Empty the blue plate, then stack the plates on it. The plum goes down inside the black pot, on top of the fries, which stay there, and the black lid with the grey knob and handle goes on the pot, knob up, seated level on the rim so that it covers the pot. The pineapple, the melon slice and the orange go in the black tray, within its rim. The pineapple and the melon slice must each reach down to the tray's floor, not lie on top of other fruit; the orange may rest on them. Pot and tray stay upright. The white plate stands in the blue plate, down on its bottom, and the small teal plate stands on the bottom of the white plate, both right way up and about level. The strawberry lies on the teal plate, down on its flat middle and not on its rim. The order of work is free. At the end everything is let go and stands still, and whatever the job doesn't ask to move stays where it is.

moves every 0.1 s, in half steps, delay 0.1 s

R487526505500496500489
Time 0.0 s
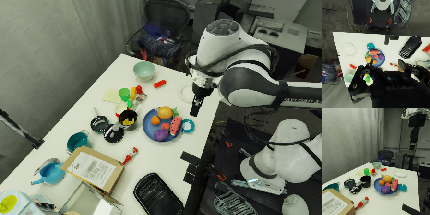C555 R535639347501600505463505407088e646576298

R473554507498492500489
R469562509498490500492
R461576510498488500500
R457580512498486502500
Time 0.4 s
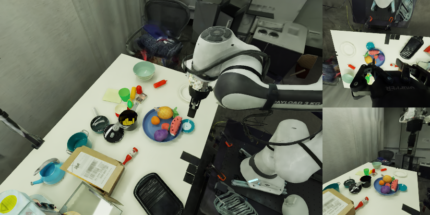C555 R532645348501600505465505407077e643575299

R453584511498486502500
R463564508498488502500
R463566508498488502500
R461568510498486502500
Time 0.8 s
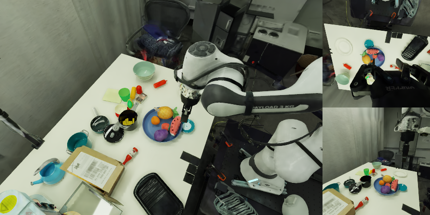C555 R527657349501600504469504405077e637574302

R457576512498484502500
R465562510498486502500
R463566510498486502500
R459570512498486502500
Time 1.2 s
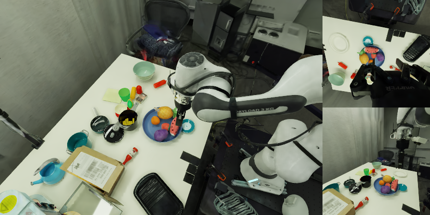C555 R522667351501600503475503403077e630573306

R454578513498486502500
R463564510498488502500
R461568512498488502500
R458570514498486502500
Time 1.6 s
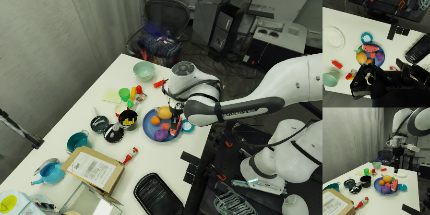C555 R516678352501600503479503402077e622573309

R454578515498486502500
R461562512498488502500
R459566512498488500500
R452566513498486502500
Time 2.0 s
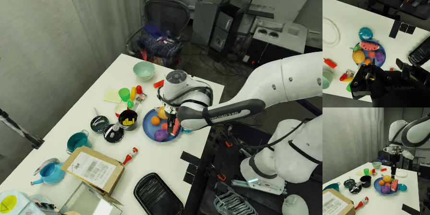C555 R512689353501600502484502401077e614574313

R448570517498486502500
R452560515498488502500
R456556516498488500500
R458546514498490500500
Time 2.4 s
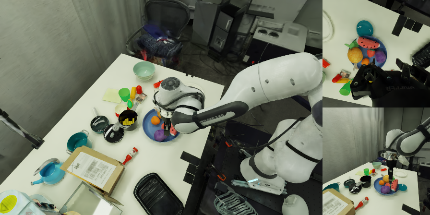C555 R507699355501600501489501401077e605576317

R460538514498492502500
R463532512500492502500
R467526511500494502500
R471522509500494502500
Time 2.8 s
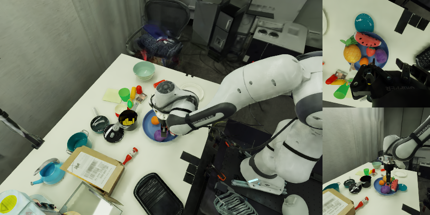C555 R504706356501600500492500400077e599578320

R475518509500494502500
R477516510500494502500
R477514510500494502500
R477514510
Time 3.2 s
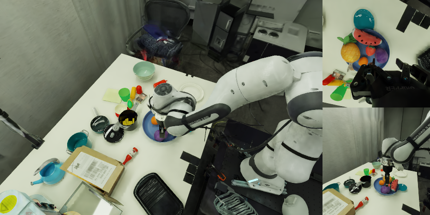C555 R502709356501600500494500400077e595579321

R479510510
R483504508
R485500507
R487496507
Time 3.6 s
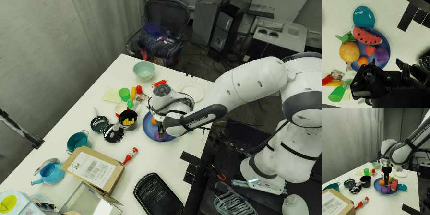C555 R501711356501600500494500400077e594580322

R487496507
R487496507
R489498505
R492500503
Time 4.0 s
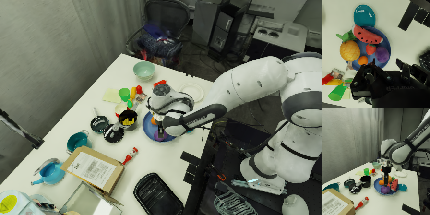C555 R500711357501600500495500400077e593580322

R496500500
hold
hold
hold
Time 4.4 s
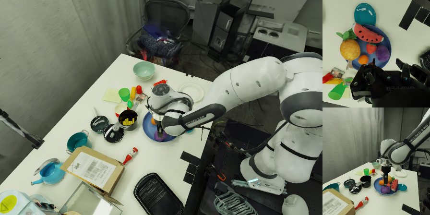C555 R499711357500600500496500400077e593581323

hold
R500514504500486500500
R499526508500470500500
R499540510500460500500
R501548510500454500500
R501556508500460500500
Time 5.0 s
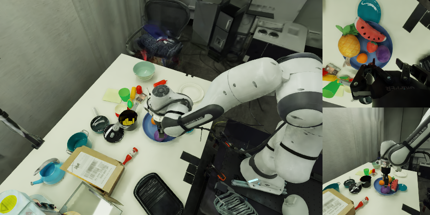C555 R499714358500600500510500401077e591582323

R501556506500468500500
R502548504500478500500
R502540502500486500500
R502532502500494500500
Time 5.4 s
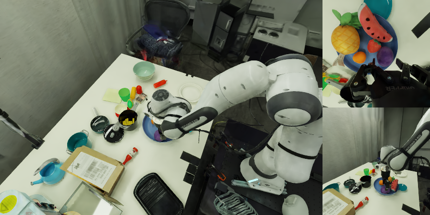C555 R499722358500600500525500403077e587584325

R502526502
R502522502
R502520502
R502520502
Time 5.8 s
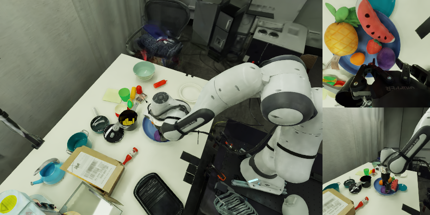C555 R499726358500600500527500404077e584586327

R502520502
R502518502
R502512502
R502506502
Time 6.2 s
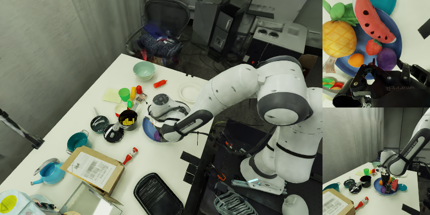C555 R499729358500600500527500404077e583587327

R502504502
R502504502
R502504502500498500460
R502504502500498500460
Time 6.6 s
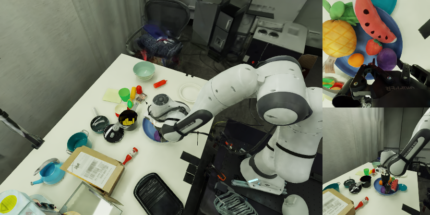C555 R499729358500600500527500404075e583587328

R504504502500500500460
R502502500500500500460
R502502498500500498460
R502502498500500498460
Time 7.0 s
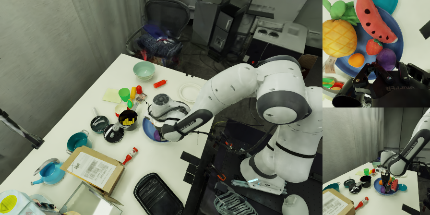C555 R499729359500600500528500404059e583588328

R502502498500500498460
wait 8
R502474498
R502446498
R502428496500512500490
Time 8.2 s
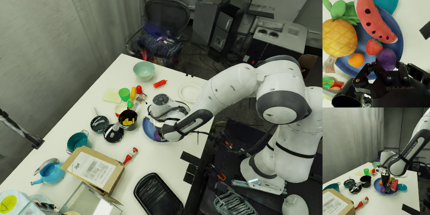C555 R499729359501600500528500404059e583587328

R502412496502524502490
R500412496502538502490
R501418494502548502490
R500428496500552502490
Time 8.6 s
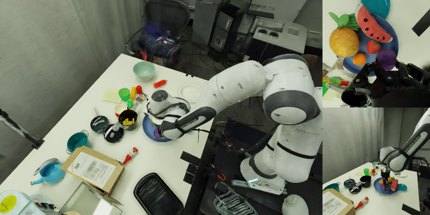C555 R499722359501600500516500401059e586585326

R500436498500556502490
R496440498500556504490
R494440497500558504490
R492440497500558504490
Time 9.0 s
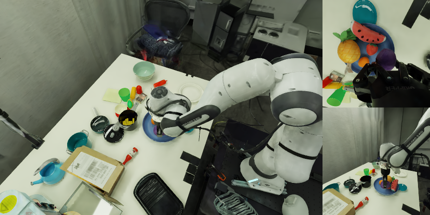C555 R499716359502600501489501401059e589583324

R490438497498558504490
R486440499498558504490
R484440498498558504490
R482444498498558504490
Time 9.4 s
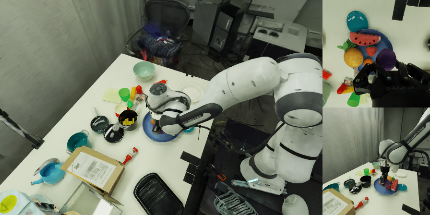C555 R497711360502600501462502408059e591582323

R480444498498558504490
R478448500498558504490
R478448502496558504490
R476452502496558504490
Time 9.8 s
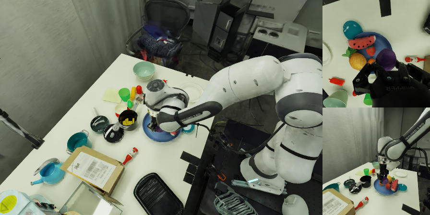C555 R495707361502600502437502422059e591582323

R472454503496560504490
R468460503498560504490
R465464504498558504490
R463470504496558504490
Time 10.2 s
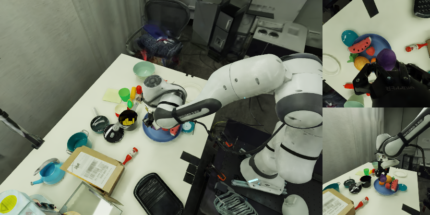C555 R492702363501600502417502444059e590582323

R461474506496558504490
R461476508496558504490
R459476508496558502490
R459476508496558502490
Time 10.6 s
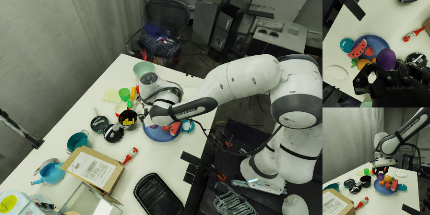C555 R488700365501600502405502470058e588583323

R457476506496558504490
R457476506496558504490
R457478506496558504490
R468480503496542502490
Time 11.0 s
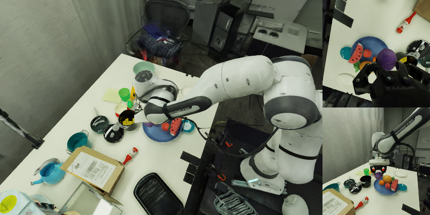C555 R484699367501600502400501499058e585585324

R468480503496538504490
R470480501496536504490
R470478501496536504490
R472478501494536503490
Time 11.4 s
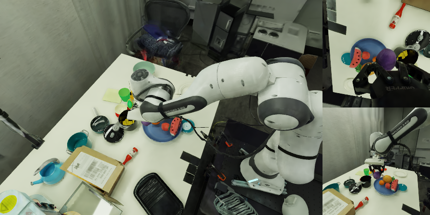C555 R480699369501600502402501518058e582587324

R472476501494534503490
R472478501496534504490
R474478499496530504490
R479480494496520502490
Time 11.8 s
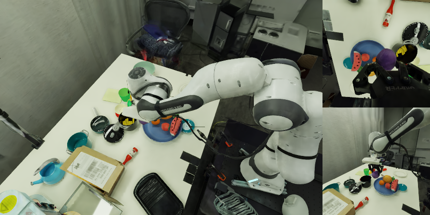C555 R478699370501600502406500534058e580588324

R485480492494512501490
R487480493494506503490
R489480493496504504490
R491480493496502504490
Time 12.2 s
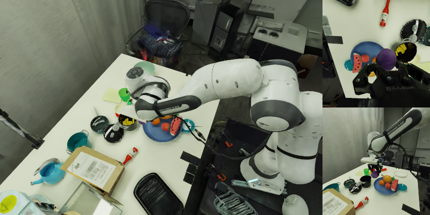C555 R477698370502600502408501540058e579589324

R491480491496502504490
R493482491
R497488494
R500492496
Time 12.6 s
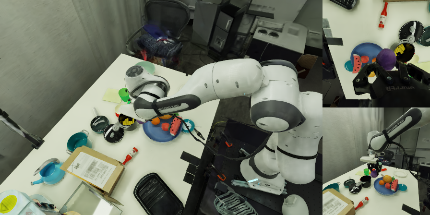C555 R475697369501600501409500541058e579589324

R504496498
R506498499
R506498499
R504498498
R504498498
R504500498
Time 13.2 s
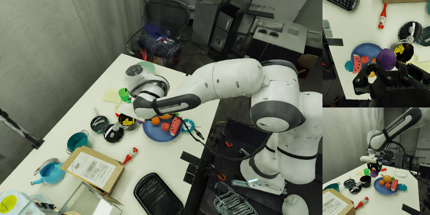C555 R475696369500600500409500541058e579589324

R504500498
R504502498
R504502498
hold
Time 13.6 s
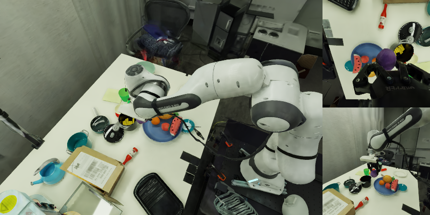C555 R475696369500600500409500540058e579589324

hold
hold
hold
hold
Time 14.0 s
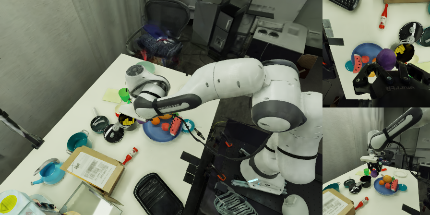C555 R476696369501600500409501540058e579589324

hold
R470500515
R443500526
R439502530
R421508540
R411514547
R402516552
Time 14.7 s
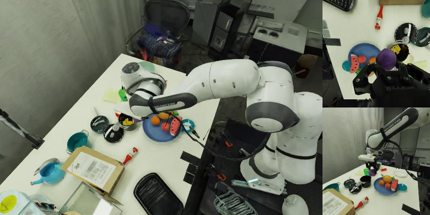C555 R470694371499600500408499540058e575592325

R396532554
R394546553
R405552547
R428570537
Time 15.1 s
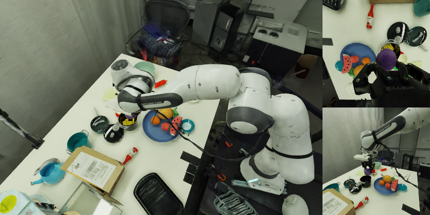C555 R458696377499600500408499540058e566602329

R449582527
R466590519
R474590513
R477582512
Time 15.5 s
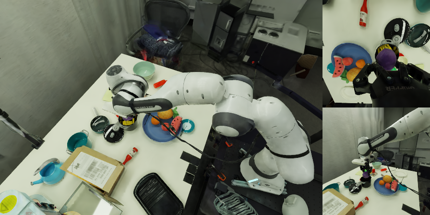C555 R453707380501600500408501540058e559612331

R477574512
R479562510
R479546510
R479538510
